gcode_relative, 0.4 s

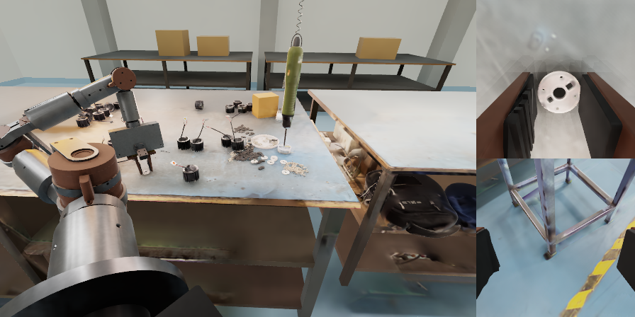R 673 -470 -340, 77 0 -64, 0 -100 0, 72. L 308 734 18, -3 -18 -98, -99 17 0, 25. Base. Head 49 31. Camera 122 55 437, 57 64 -51, 75 -66 0

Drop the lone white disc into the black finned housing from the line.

T2 G91 G1 X1.1 Y0.1 Z24.4 A0.0 B-0.2 C0.1 S20.9
